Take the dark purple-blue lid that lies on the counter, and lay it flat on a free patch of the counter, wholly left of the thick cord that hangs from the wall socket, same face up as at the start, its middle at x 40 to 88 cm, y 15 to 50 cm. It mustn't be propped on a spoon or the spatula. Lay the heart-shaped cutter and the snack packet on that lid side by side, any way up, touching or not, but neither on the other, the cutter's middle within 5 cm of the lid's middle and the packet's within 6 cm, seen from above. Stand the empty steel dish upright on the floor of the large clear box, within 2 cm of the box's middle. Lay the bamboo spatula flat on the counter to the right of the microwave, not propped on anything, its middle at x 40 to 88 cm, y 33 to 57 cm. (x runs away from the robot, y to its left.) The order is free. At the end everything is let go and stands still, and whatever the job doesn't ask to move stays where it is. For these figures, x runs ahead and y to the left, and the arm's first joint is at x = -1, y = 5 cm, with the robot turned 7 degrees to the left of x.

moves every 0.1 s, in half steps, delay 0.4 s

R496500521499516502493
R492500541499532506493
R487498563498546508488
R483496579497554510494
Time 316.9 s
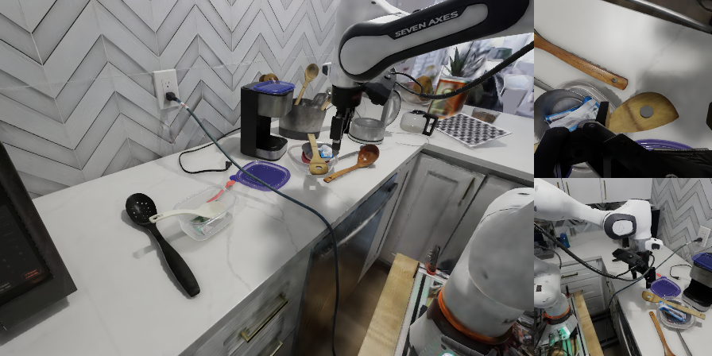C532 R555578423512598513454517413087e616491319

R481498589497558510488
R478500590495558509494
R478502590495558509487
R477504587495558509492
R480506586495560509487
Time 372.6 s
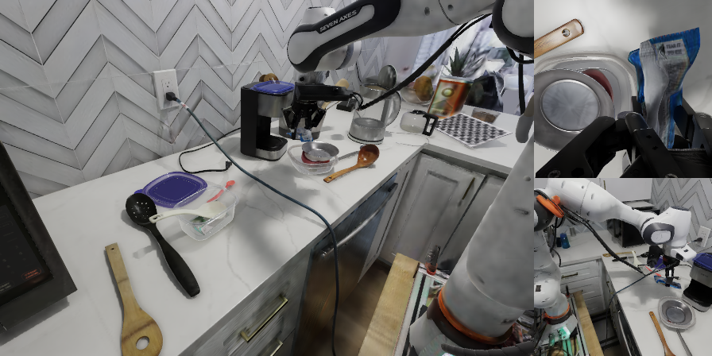C532 R526584446496600504403498475034e591493344

R419480453505476503490
R419482456505476503490
R417484456505474503490
R416486458505474503490
R414490462505474503490
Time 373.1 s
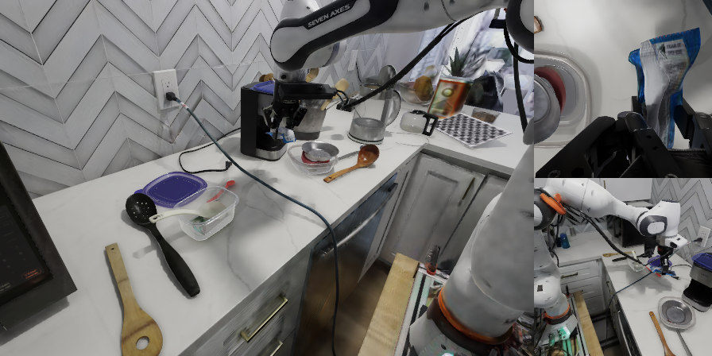C532 R510581437494600506407497463034e590493342

R412494465505474503490
R408498468505472503490
R410502469505472503490
R407504472505472503490
R405506471505474503490
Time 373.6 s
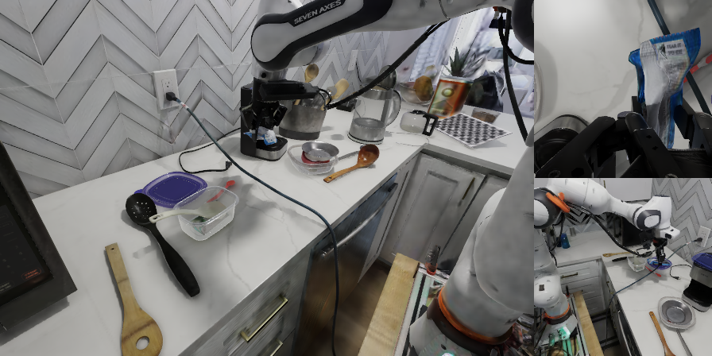C532 R495579428491599509413496450034e587493341

R404506472504474502490
R403510474504474502490
R401514478504472502490
R402516480505472503490
R401522482505472503490
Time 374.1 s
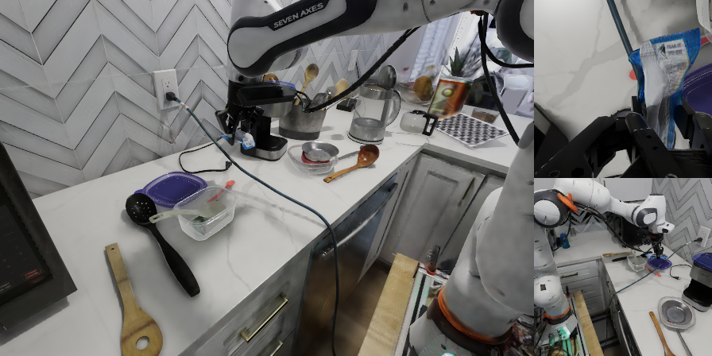C532 R477579420487599511422497437034e581495342

R400526484505474503490
R400526484505474503490
R401532487504474502490
R400534488504472502490
R401536491504472502490
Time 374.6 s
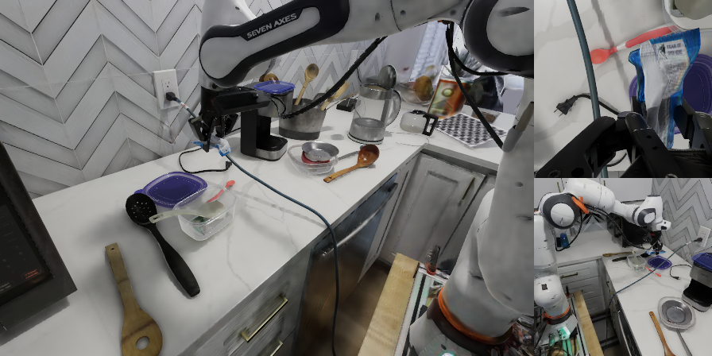C532 R462582415484598511431497428034e573498345

R402542494504472505490
R402546494504472505490
R403548495504474505490
R416560497505476503490
R428570501504478502490
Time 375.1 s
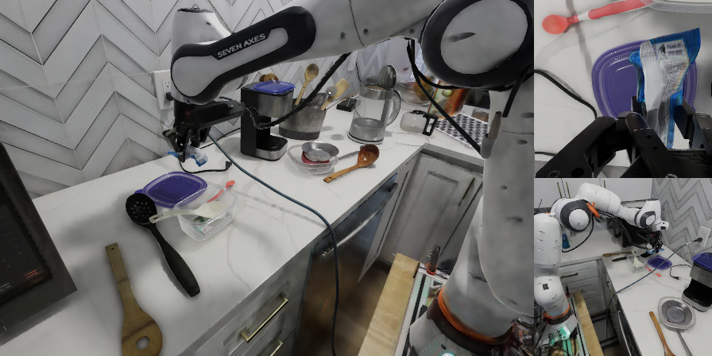C532 R444590410481597512443499418034e562505349

R440574503504480502490
R457552505501486503490
R472544506501490503490
R481536506499492502490
R488534505499494502490
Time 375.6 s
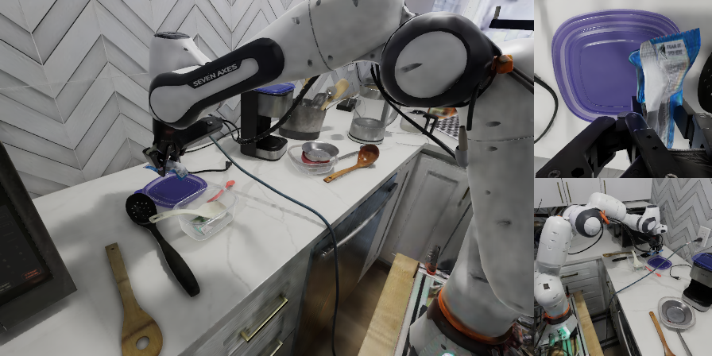C532 R433601409479597512453500412034e554512352

R489532503
R492530503
R494526503
R495522502
R497520501
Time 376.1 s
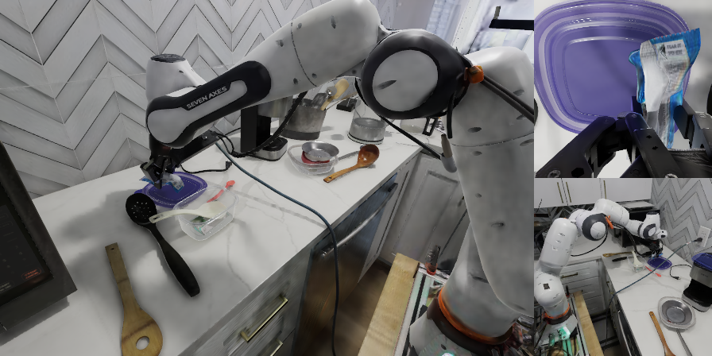C532 R430610409478597512455500411034e550517354

R497518501
R499518502
R500514500
R500508500
R500504500
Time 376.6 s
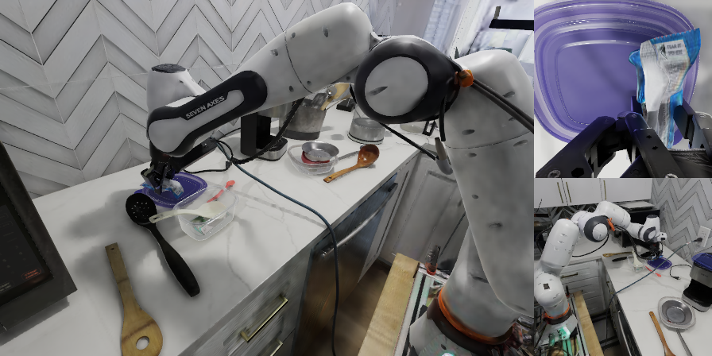C532 R429613409478597511455500411034e549518355

hold
hold
R500502500500496500518
R502502501500496500518
R502502501500496500518
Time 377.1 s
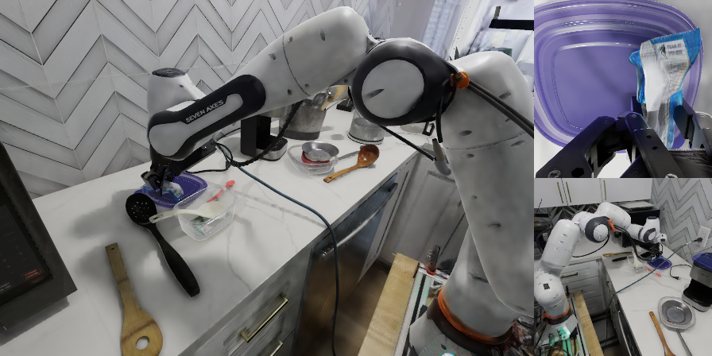C532 R429615409478597511455500411034e548519355

R502502501499498502512
hold
R503502499
R503502499
hold
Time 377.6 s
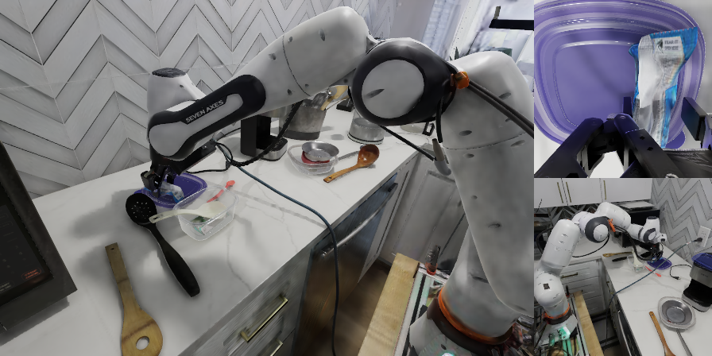C532 R429615409477597512457501410052e548519355

hold
hold
hold
hold
hold
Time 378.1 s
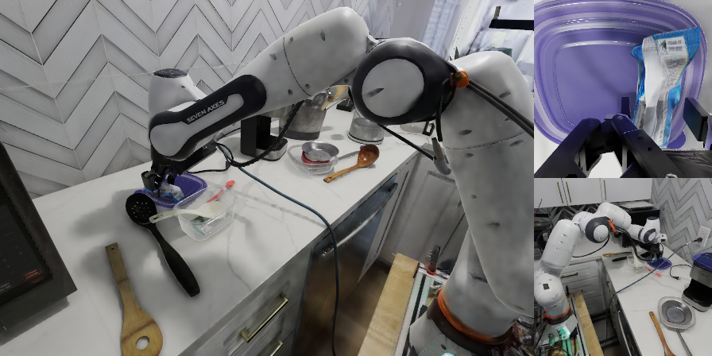C532 R429615410477597511457500410052e549518355

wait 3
R503472499
R503444499
R503416499
R504398497
R523400499496504498500
R541410503494508499500
R563430508491514500500
R583446510488518501500
R597460508486520502500
R607464506486522502500
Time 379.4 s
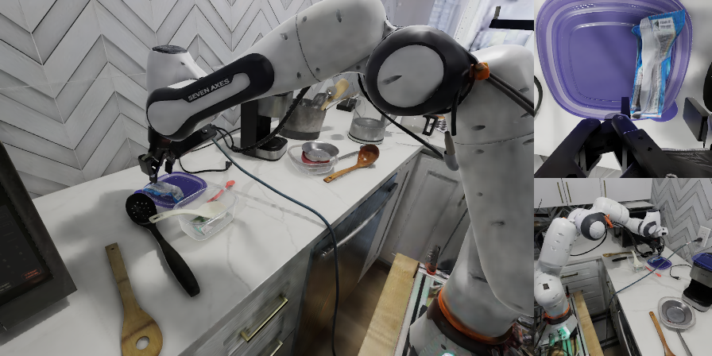C532 R430598411475596513455500411052e554513353

R609468507485522503500
R609468507487522504500
R606472508488522505494
R605474510487520507494
R604478512489520508493
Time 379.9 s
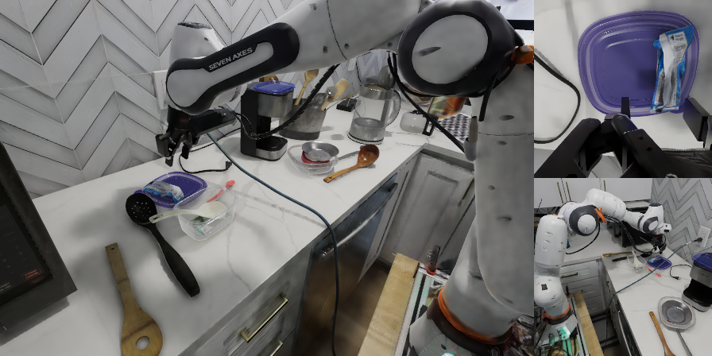C532 R444591416474596510446494416052e563506351

R604480516489520508500
R603484518489520508500
R601486519489520508500
R600488521491520509495
R597490521491520509495
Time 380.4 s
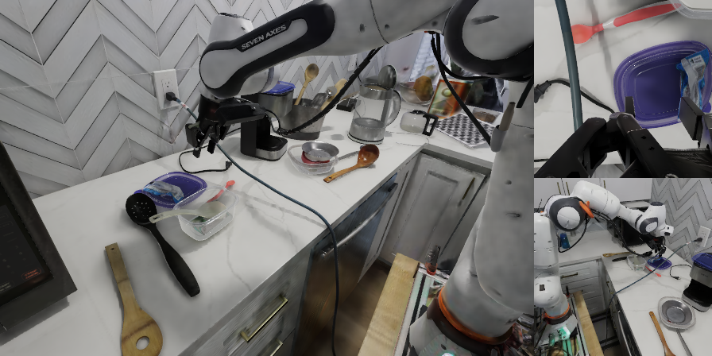C532 R464587420472596506435486425043e575498347

R596492523491520509494
R594494522490520511500
R593494526490520511500
R592496528490520511500
R591498529490520511500
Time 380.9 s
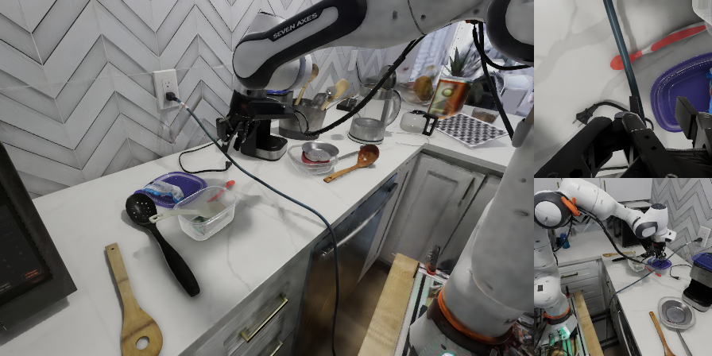C532 R480586425470595505428481434038e584494343

R589498528490520511500
R586500529490518511493
R585500531491518509493
R585500531491518509495
R583500532488520510500
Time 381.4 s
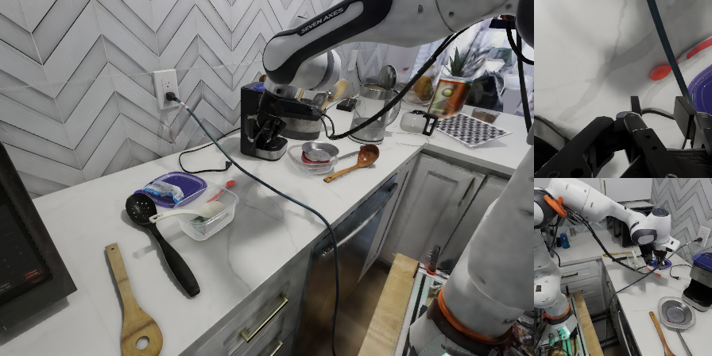C532 R498587432467594504421474445036e591492340

R583500532488520510500
R584500530488520510500
R584498530488518510500
R583496527486518510500
R582494529486518510500
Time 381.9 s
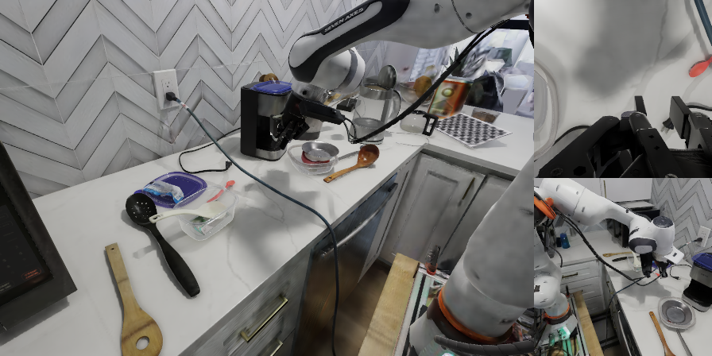C532 R515589440463593504415469457029e595491339

R582494529487518511500
R581494531487518511500
R581494531487516511500
R581492531487516511500
R579492534488518510500
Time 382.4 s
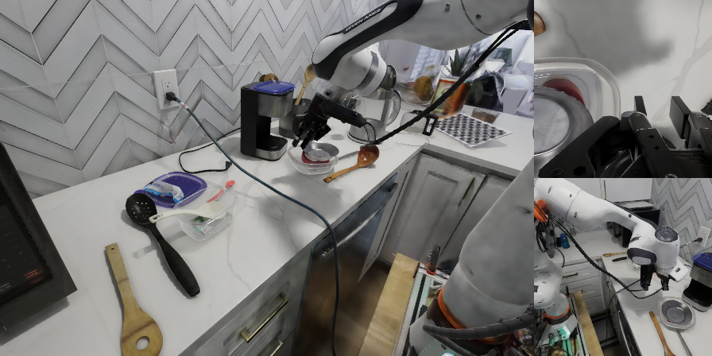C532 R533591448460592504412463472029e598491339

R578490536488518510500
R576490540488518510500
R576490544487518511500
R574490548487516511500
R551490540489512508500
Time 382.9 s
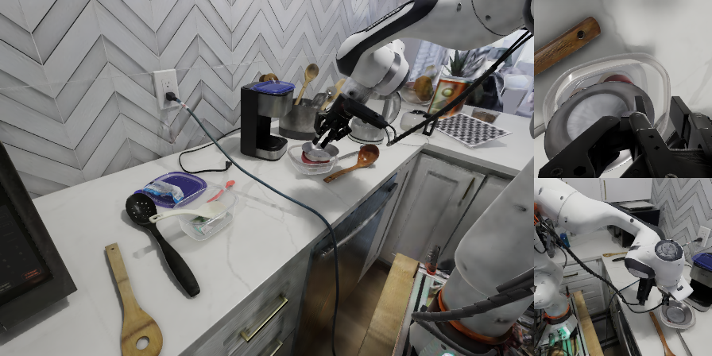C532 R551592453457590504411458485029e601491340

R542490540490510506500
R534490538490508506500
R532488537492508507500
R531488536492508507500
R525492534493506505500
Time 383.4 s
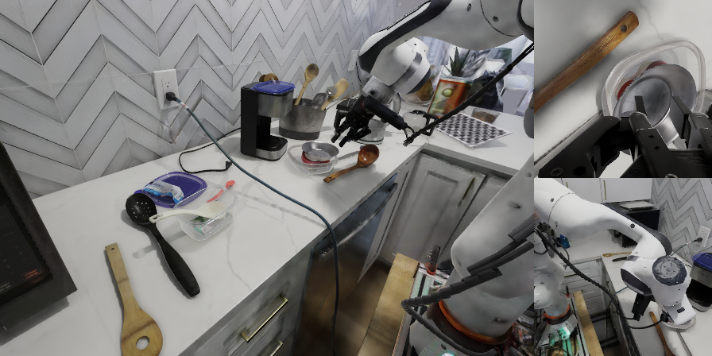C532 R564592457454589504411454495029e602492342

R520494531495504506500
R515496528495504506500
R513496527495504506500
R511496526495504504500
R511496526495502504500
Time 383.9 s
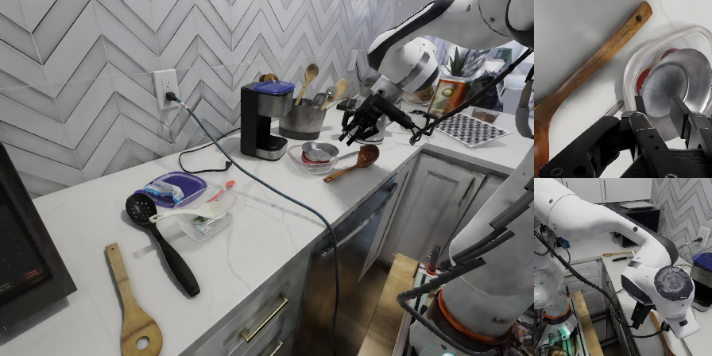C532 R571592461452588504412452502029e602492345

R511494526495502504500
R506492523495502504500
R502490522495500504500
R497490519
R495488518
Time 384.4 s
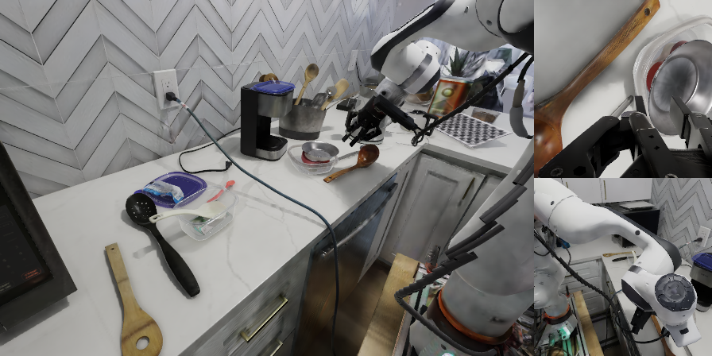C532 R574593462452588504413452505029e601493347

R496488516
R496488516
R499492515
R498496512
R499500506
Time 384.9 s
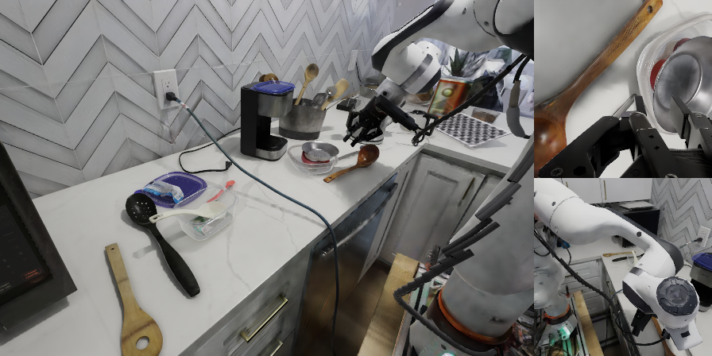C532 R574593463451587504413451506029e601493349

hold
hold
hold
R499498497
R499498497
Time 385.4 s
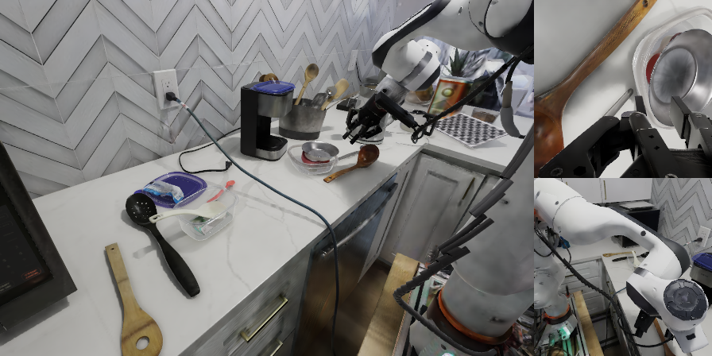C532 R574592465450587503413450506029e600494350

R497498496
R497498496
R497498496
R499498497
hold
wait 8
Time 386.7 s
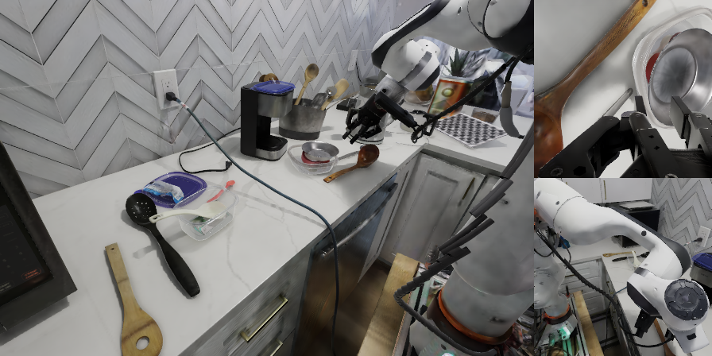C532 R574592465450587503413450506029e600494351

R491522500
R483536502
R484538505
R483544511
R485544515
R484542517
R487538516
R487534516
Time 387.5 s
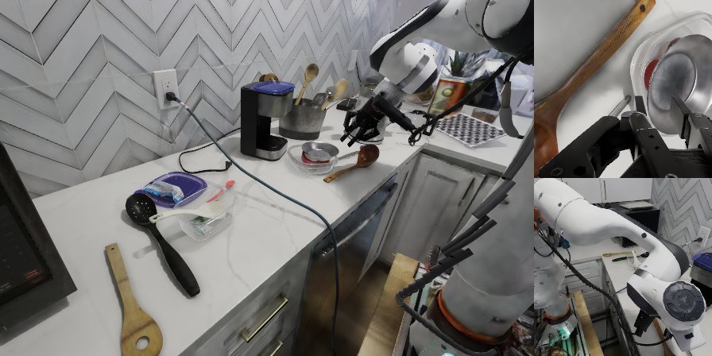C532 R571595464449586501414449506029e599494351

R489530517
R490530515
R490530515
R493528514
R494522515
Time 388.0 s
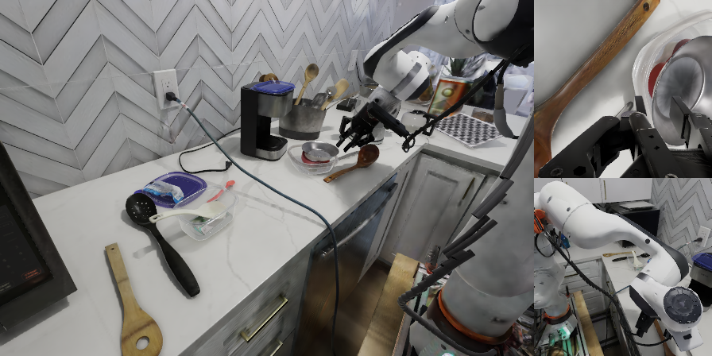C532 R569600464449586501414449506029e598495353

R497516514
R497514514
R497512514
R497512514504500497471
R499512511504500497471
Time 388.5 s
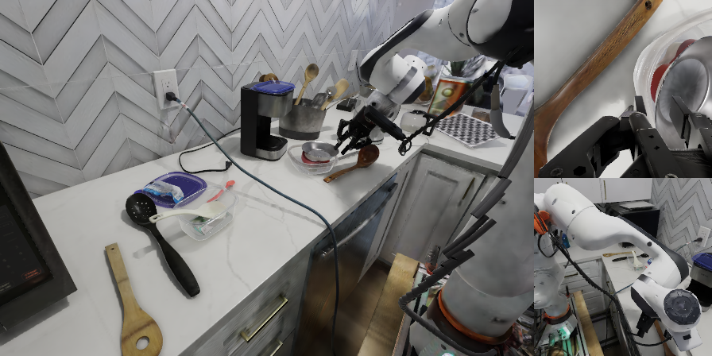C532 R568603464449586501414449506029e597495355

R500508509503500499474
R502504505500500500484
R504500502500500500493
R505500503500500500495
R505500503500500500495
